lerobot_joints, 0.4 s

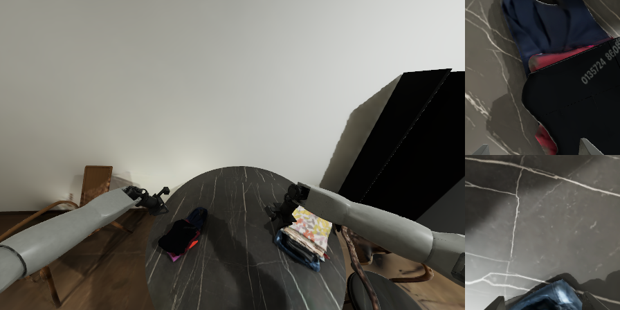R joints -57 -52 73 98 -4 -24 71, 547 -151 261, -8 33 -94, 97 26 1, 44. L joints 55 66 -73 -74 40 26 46, 656 451 232, 32 -39 -86, -77 -64 0, 50. Torso joints -167. Base. Camera 152 65 870, 87 0 -49, 0 -100 0
{"right_j1.pos": -57.0, "right_j2.pos": -51.6, "right_j3.pos": 73.2, "right_j4.pos": 97.7, "right_j5.pos": -4.0, "right_j6.pos": -24.4, "right_j7.pos": 71.5, "right_grip.pos": 49, "left_j1.pos": 55.0, "left_j2.pos": 65.9, "left_j3.pos": -72.8, "left_j4.pos": -73.9, "left_j5.pos": 39.7, "left_j6.pos": 26.3, "left_j7.pos": 46.0, "left_grip.pos": 55, "t1.pos": -167.0, "forward.pos": 0.0, "left.pos": 0.0, "turn_left.pos": 0.0}

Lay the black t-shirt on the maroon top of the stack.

{"right_j1.pos": -57.0, "right_j2.pos": -51.6, "right_j3.pos": 73.2, "right_j4.pos": 97.7, "right_j5.pos": -4.0, "right_j6.pos": -24.4, "right_j7.pos": 71.5, "right_grip.pos": 50, "left_j1.pos": 54.3, "left_j2.pos": 69.6, "left_j3.pos": -70.1, "left_j4.pos": -77.7, "left_j5.pos": 39.3, "left_j6.pos": 27.7, "left_j7.pos": 47.0, "left_grip.pos": 60, "t1.pos": -167.0, "forward.pos": 0.0, "left.pos": 0.0, "turn_left.pos": 0.1}
